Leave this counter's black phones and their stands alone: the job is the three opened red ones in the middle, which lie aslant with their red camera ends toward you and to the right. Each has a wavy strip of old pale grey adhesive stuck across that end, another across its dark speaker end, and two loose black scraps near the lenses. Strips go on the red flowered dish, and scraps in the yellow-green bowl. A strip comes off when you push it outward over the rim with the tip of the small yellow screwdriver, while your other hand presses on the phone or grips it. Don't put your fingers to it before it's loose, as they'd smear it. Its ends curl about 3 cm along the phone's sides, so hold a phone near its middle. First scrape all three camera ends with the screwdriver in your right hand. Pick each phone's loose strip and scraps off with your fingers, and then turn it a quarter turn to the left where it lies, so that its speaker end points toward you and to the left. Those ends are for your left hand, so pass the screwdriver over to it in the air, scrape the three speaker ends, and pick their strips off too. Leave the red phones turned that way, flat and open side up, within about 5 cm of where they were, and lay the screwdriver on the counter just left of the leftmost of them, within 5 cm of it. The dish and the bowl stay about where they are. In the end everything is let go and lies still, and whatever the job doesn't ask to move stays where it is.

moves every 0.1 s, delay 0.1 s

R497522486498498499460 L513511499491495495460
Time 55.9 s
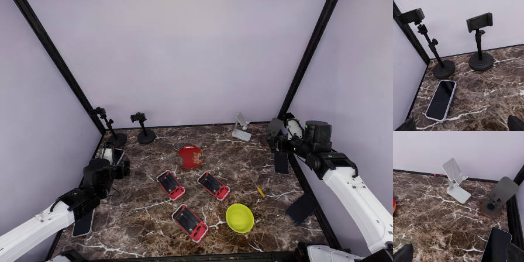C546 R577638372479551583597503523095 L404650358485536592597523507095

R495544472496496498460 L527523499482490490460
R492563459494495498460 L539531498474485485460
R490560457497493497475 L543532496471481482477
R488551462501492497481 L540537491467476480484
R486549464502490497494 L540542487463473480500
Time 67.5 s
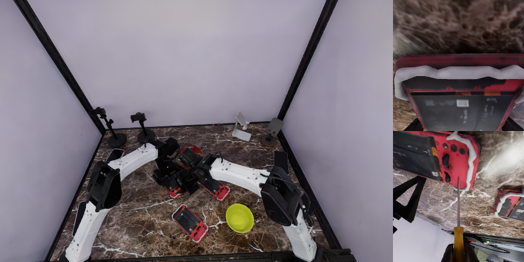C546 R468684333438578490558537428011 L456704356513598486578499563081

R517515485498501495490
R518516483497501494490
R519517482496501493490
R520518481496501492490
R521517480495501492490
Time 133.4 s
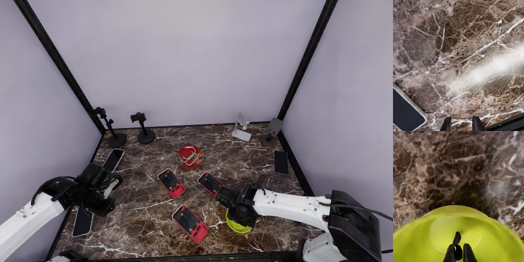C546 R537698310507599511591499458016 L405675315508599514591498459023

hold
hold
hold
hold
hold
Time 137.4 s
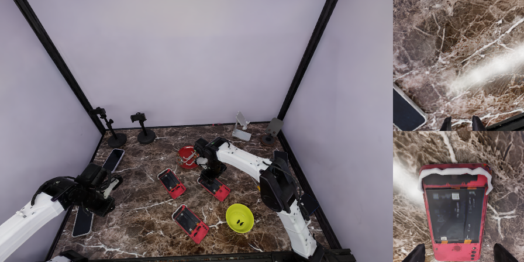C546 R510695353498600500568502573077 L405675315508599514591498459023

R502527496499500498510
R503518496499500498500
R503514497
R503512497
R504513495498500497500
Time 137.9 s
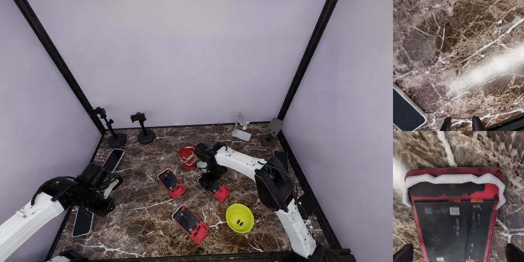C546 R510702353498600499568502573095 L405675315508599514591498459023

R504511495498500497500
R504510495498500497500
R504508496
R504507496
R504507496
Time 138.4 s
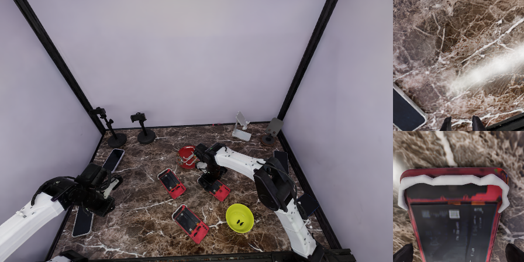C546 R510703353499600499568502573095 L405675315508599514591498459023

R504506496
R502504498
hold
hold
hold
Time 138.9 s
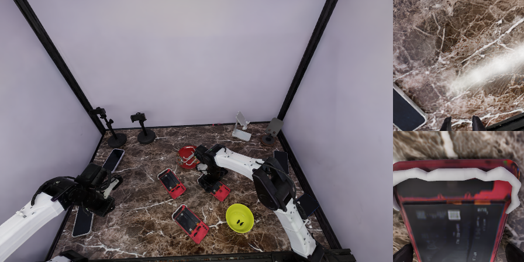C546 R511705352500600497568502573095 L405675315508599514591498459023

hold
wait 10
R500499500501500500480
R500499500501500500480
R500499500500500501487
R500499501500500501494
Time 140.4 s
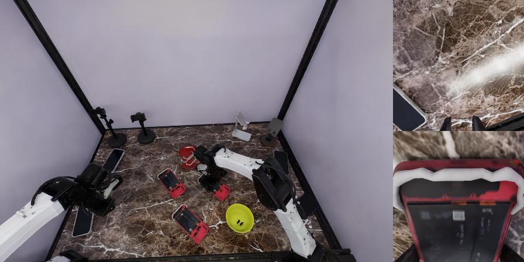C546 R511705352501600497568502573081 L405675315508599514591498459023

R500499501500500501494
R500499501500500501494
R500499501500500501504
hold
R500499501500491501500
R501499501500483500500
R502499502500471500500
R503499502500462500500
R503499502500453500500
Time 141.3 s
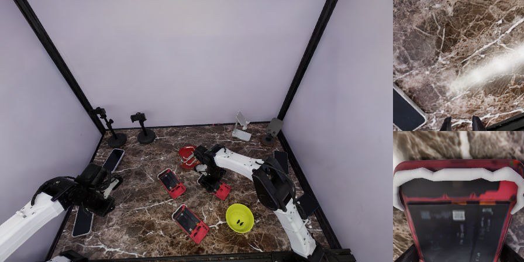C546 R511705352500600497554502584081 L405675315508599514591498459023

R504499502500447500500
R504499502500443500500
R505499502500440500500
R505499502499439500500
R506499502499439499500
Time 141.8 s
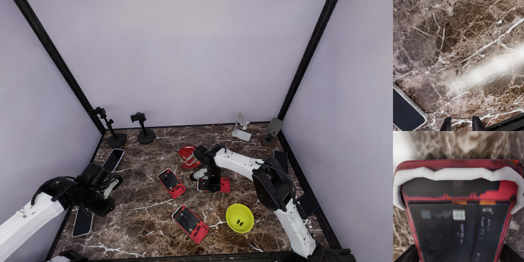C546 R510705353501600498494502600081 L405675315508599514591498459023

R506499502499442499500
R506499502499445499500
R506499501499452499500
R506499501498458499500
R506499501498471500500
